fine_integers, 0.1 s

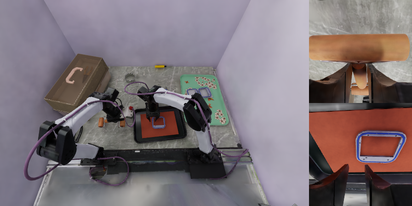R 228 -4 58, 1 2 -100, 5 -100 -2, 30. L 216 218 91, 0 -30 -96, -100 -3 1, 23. Camera -120 9 862, 50 -3 -86, -2 -100 2
22824,-408,5793,-31248,-794,-144,3020,21610,21751,9129,20909,-20212,3033,2264

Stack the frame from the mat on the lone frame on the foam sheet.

22725,-460,5236,-31448,-629,212,2928,21610,21751,9129,20909,-20212,3033,0
